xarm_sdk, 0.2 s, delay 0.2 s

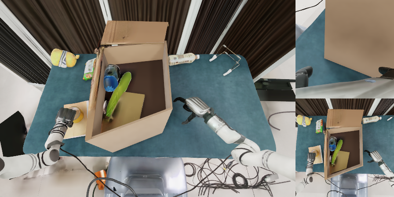R 450 -162 162, -11 76 -64, 92 32 22, 105, tips -22 60 147, -26 155 145, -30 75 86, -44 80 72, -61 76 63. L 438 431 37, -1 0 -100, 100 5 -1, 7, tips 4 96 117, 26 104 146, 27 75 91, 37 80 75, 56 79 69. Camera 201 -3 854, 42 0 -91, 0 -100 0
right.set_servo_cartesian([449.8, -162.0, 162.1, 161.3, -47.2, 122.8])
right.set_gripper_position(850)
right.move_thumb(-21.5, 60.4, 146.8)
right.move_index(-26.4, 155.4, 145.3)
right.move_middle(-29.7, 75.1, 86.4)
right.move_ring(-43.9, 80.5, 71.8)
right.move_little(-60.7, 76.3, 62.9)
left.set_servo_cartesian([437.8, 431.2, 36.8, -179.6, 0.1, 92.9])
left.set_gripper_position(56)
left.move_thumb(4.4, 95.5, 117.4)
left.move_index(25.9, 103.9, 146.0)
left.move_middle(26.8, 74.7, 91.1)
left.move_ring(36.9, 79.7, 75.4)
left.move_little(56.4, 79.2, 68.7)

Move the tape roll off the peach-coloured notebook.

left.set_servo_cartesian([438.5, 431.5, 69.2, -179.9, 0.0, 92.8])
left.set_gripper_position(0)
